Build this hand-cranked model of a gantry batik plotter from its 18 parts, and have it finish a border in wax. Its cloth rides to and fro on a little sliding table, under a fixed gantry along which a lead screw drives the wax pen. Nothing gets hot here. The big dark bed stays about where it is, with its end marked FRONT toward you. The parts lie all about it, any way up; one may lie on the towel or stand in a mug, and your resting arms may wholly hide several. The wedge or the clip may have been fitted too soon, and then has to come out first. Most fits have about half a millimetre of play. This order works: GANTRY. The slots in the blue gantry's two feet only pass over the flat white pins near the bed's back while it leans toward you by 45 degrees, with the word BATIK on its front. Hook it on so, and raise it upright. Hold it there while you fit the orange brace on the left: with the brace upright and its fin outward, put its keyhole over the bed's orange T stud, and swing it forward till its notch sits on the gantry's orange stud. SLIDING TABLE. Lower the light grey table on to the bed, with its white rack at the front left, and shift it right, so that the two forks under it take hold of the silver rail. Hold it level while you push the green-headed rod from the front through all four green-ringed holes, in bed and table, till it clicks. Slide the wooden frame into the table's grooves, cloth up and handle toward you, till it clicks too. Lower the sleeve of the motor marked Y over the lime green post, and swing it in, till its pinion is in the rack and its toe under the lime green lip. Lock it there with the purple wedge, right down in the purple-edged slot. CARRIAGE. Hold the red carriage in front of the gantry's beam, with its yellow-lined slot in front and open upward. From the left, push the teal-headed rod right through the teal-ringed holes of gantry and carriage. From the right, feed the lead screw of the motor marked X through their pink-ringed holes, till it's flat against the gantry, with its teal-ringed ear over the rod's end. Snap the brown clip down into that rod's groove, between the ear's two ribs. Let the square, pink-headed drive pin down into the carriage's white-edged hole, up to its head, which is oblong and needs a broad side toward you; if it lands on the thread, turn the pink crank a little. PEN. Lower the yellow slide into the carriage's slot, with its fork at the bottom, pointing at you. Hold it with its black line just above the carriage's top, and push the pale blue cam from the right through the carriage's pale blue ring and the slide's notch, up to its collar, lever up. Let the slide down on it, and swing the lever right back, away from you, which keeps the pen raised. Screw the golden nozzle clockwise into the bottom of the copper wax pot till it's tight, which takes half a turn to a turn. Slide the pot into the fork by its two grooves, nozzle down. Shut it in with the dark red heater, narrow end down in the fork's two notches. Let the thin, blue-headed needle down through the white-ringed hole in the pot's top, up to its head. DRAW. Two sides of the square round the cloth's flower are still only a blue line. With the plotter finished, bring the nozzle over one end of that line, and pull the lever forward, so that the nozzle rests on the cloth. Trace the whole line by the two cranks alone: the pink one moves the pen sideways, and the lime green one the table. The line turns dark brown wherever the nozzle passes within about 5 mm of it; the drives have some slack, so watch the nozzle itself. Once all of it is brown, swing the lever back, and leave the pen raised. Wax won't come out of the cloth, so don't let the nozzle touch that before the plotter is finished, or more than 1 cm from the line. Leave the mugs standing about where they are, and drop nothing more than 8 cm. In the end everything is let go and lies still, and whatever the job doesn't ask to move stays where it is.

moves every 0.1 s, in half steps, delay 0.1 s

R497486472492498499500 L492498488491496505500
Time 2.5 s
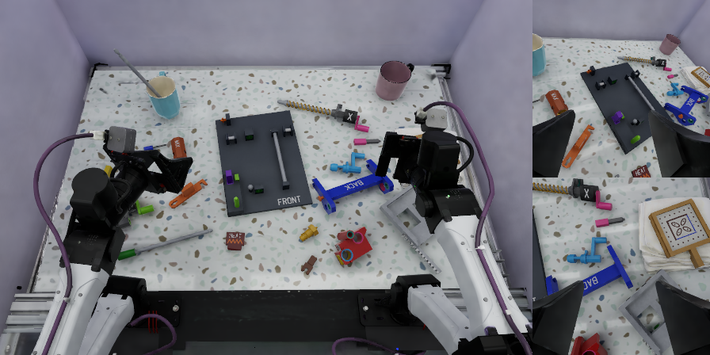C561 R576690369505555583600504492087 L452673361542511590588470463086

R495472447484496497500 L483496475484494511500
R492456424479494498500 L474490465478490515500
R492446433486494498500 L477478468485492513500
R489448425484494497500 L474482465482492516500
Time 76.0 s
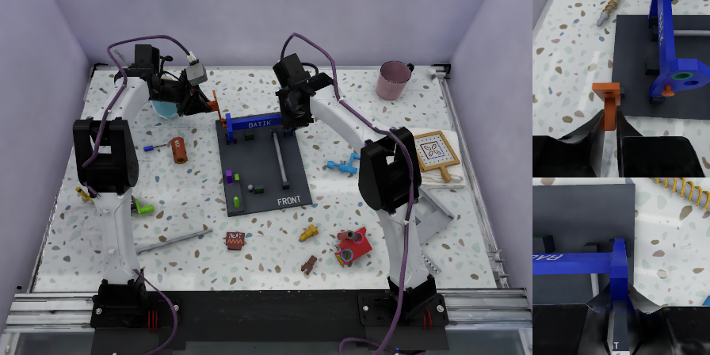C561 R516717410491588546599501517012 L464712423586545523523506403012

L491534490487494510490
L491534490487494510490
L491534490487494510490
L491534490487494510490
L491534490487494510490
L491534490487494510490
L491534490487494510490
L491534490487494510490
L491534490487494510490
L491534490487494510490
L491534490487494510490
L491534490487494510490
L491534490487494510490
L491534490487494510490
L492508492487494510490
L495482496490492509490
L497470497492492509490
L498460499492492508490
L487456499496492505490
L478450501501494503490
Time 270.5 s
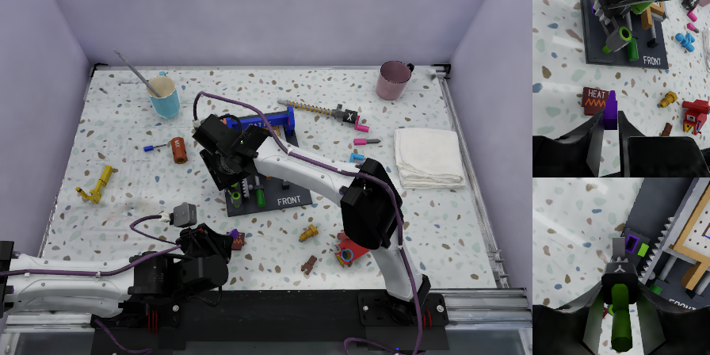C561 R475713367473588539583501555036 L478715330526546585584446503015

R503542503498510495490
R507538503498516495490
R507530505498520495490
R504518506497522497490
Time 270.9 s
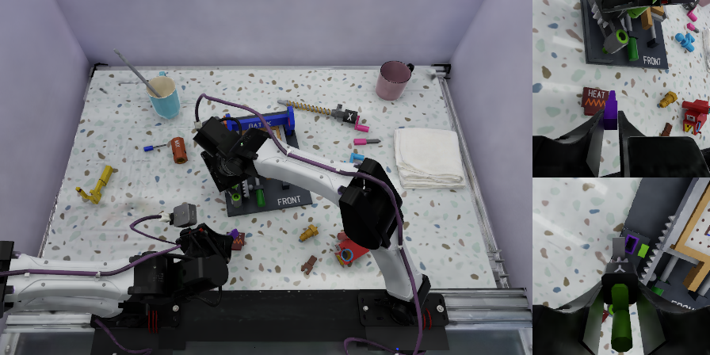C561 R476715368474588541586501551036 L478715330526546585584446503015

R504522506498518495490
R503528503498512495490
R503532503498508495490
R501532503499506493490
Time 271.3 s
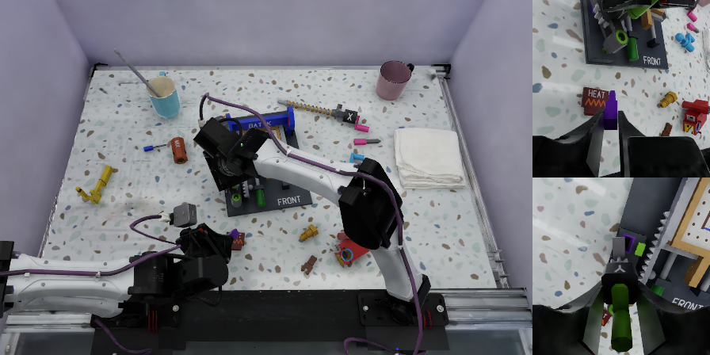C561 R476715368476588541588502548036 L478715330526546585584446503015

R501532503499506493490
R501532503499506493490
R501532503499506493490
R501532503499504493490
R501532503499504493490
R501530503498504495490
R501530503498504495490
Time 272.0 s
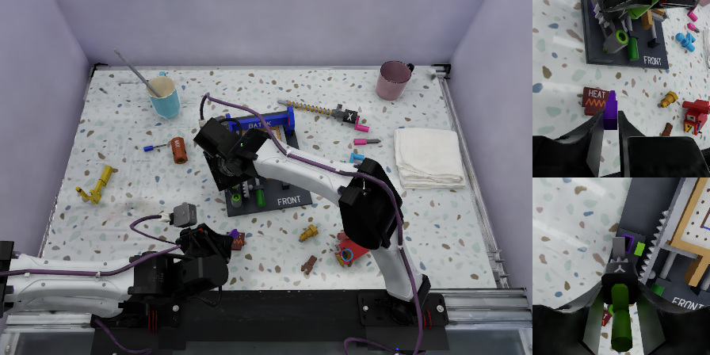C561 R477715368477588542589501546036 L478715330526546585584447503015

R502528501498502495490
R500512500
hold
hold
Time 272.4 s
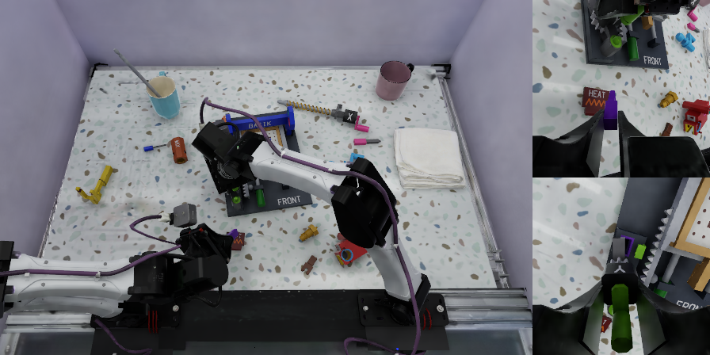C561 R477719368479589542589500545036 L478715330526546585584447503015

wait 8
R506490502500510500490
R509484504500522500490
R511484505502528501490
R513486506502532501490
R517488507502530501490
R519488511501530503490
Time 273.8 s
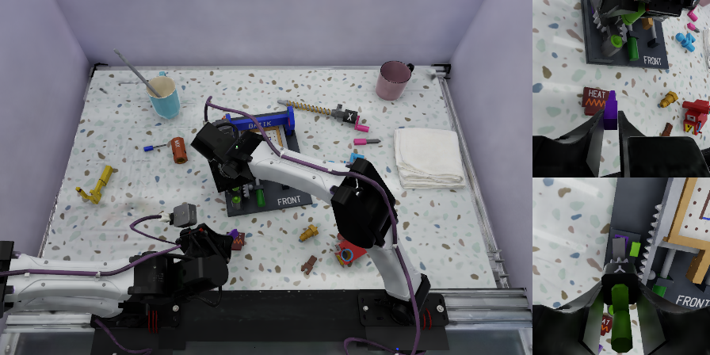C561 R478718369484588544594499534036 L478715330526546585584447503015

R520488513499528502490
R524490515500528500490
R520488513500522500490
R521488511500522500490
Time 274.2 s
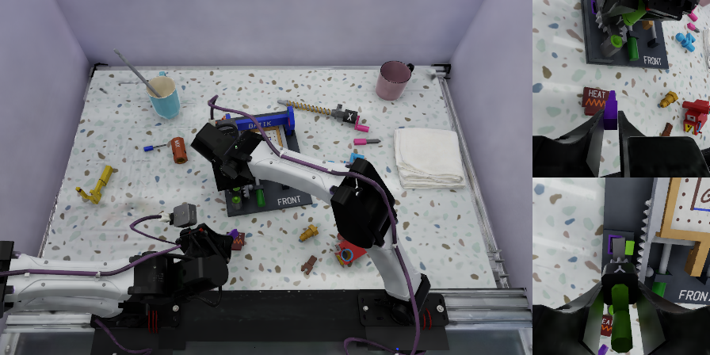C561 R479719369488588545597500526036 L478715330526546585584447503015

R522486514500522500490
R520490509500518500490
R515494505501512498490
R513498501501508498490
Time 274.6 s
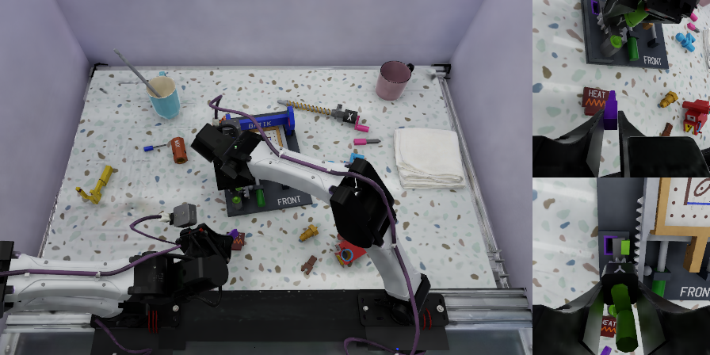C561 R480719369490588546598500521036 L478715330526546585584447503015

R513498501501506498490
R514498504501506498490
R515498505501506498490
R515498505501506498490
R514498504501506498490
R514498504501506498490
R513498501501506498490
R513498501
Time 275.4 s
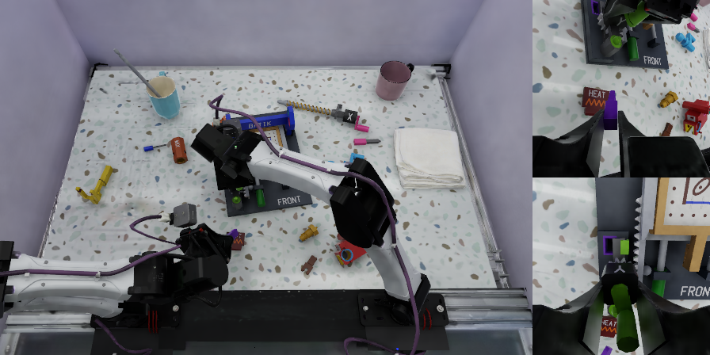C561 R480719369490588546598500520036 L478715330526546585584447503015

R512498503
R510498502
R510498502
R508498501
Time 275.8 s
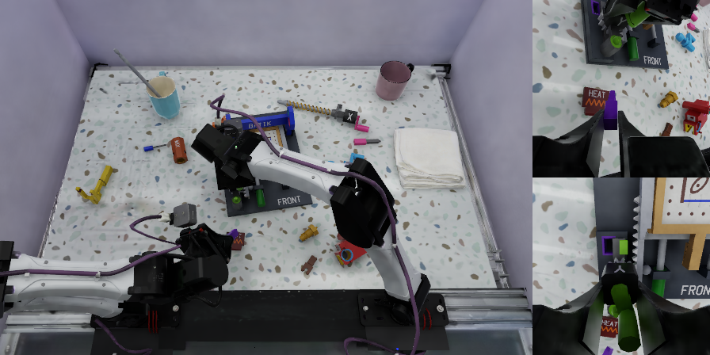C561 R480719369491588546598501518036 L478715330526546585584447503015

R508498501
R508498501
R508498501
R508498501
R508498501
R506498501
R506498502
R506498502
R504498502
R504498502
R504498502
R504498502
R504498502
R504498502
R504498502
R504498502
R504498502501500498514 L474486500494508508490
R504498502500500500512 L447472497488514517490
R504498502500500500511 L439468495487516520490
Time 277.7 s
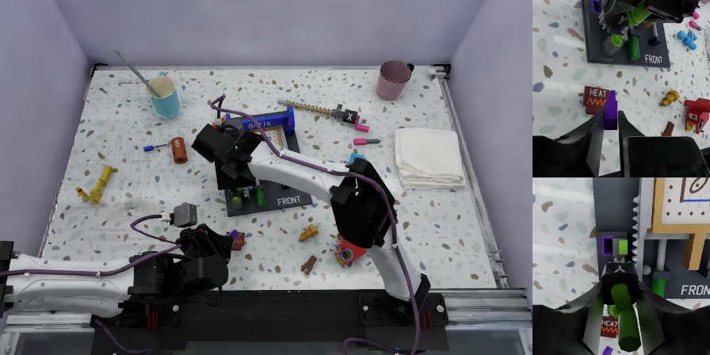C561 R482719369493588547598499517047 L476714330527549583585448503014

R498500495497500501500 L432458501489514515490
R501502492496500500500 L430468500490514518490
R504502491494500498500 L434482502490512518490
R501472487497498501500 L448480499492514514490
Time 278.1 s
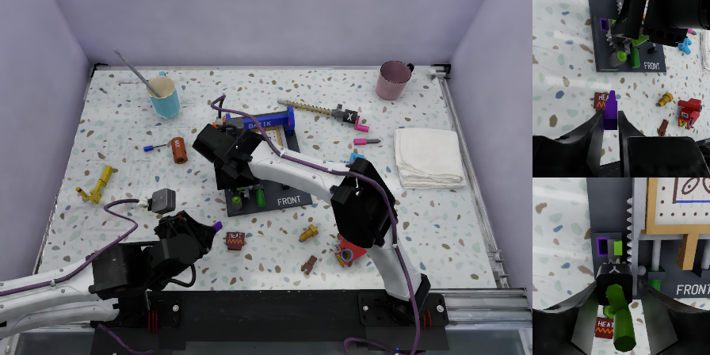C561 R482719369493588547598499517048 L465703333528551582585447504014

R496442485498496504500 L462484497492516514490
R495420482500494504500 L469486495493518512490
R507424464501484494500 L467478501493516510490
R521442446498474484500 L465470505495516507490
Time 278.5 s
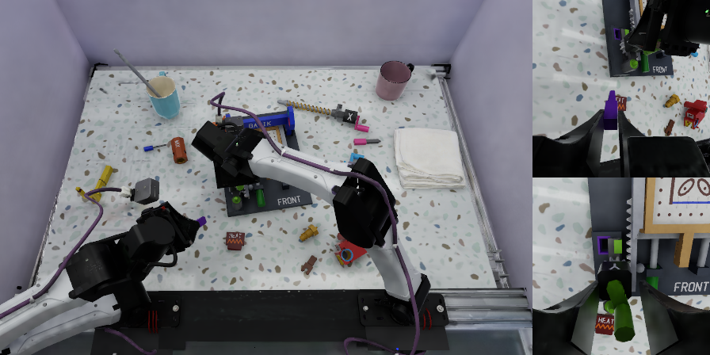C561 R482713369492588548598499518048 L458700334526554580587451505014

R534468427496462474500 L468472508492516509490
R537490416492456468500 L475476507489520510490
R524512410488450468500 L481478509486524511490
R522522405484448467500 L481480514486524511490
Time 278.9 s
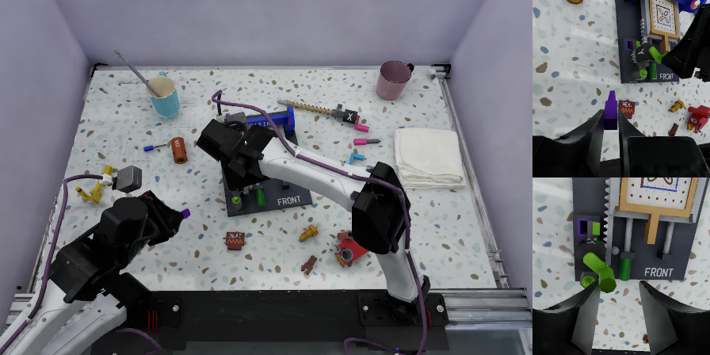C561 R493708361503588548591478534048 L449695338522560577589455510014

R518524410483448469500 L473478521484520513490
R512518413485448474500 L469472526484518513490
R510512417485448478500 L467466540480516515490
R509510419485450480500 L467466551476514516490
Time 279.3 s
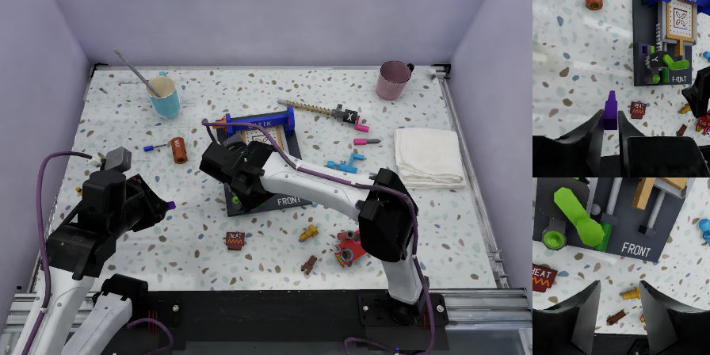C561 R501710352511588546576463554048 L442690344516570570592464516014

R496510435485460489500 L481478540482514512490
R499512438486462487500 L489486545478514515490
R504516436485460485500 L493490547475512517490
R514518428483454479500 L503486563472508520490
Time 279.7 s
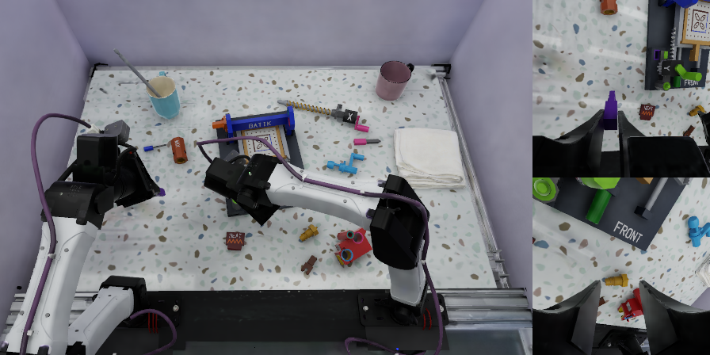C561 R507710348514588546563456565048 L439688350513579560594471517014

R518516425482450477500 L515496576467504521490
R517514431483452479500 L531520568467504521490
R515516437483456479500 L540528559468502519490
R506516446482464486500 L534518541478498515490
